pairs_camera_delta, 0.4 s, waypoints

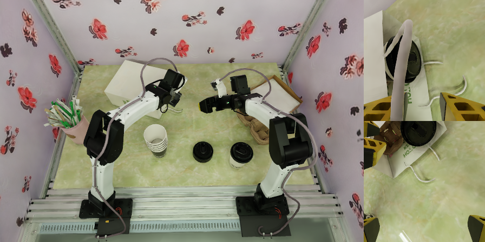R 107 -77 1010, -73 1 69, 66 -27 70, 85. L -47 -126 1026, 8 -19 98, 81 58 4, 32. Camera 965, 0 -51 -86

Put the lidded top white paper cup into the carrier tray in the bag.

R: position x=+41 y=+56 z=-42 rotation rx=-8.2 ry=+12.1 rz=-6.6 grip=-1 | L: position x=+2 y=-25 z=-47 rotation rx=+4.3 ry=+2.2 rz=-1.8 grip=-1
